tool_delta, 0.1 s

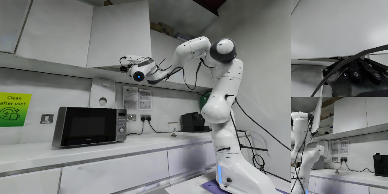R -87 -514 808, -17 -69 71, 97 -1 22, 0. Camera 134, 1 -25 97, 100 3 0

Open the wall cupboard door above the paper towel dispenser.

R528494462498498499499
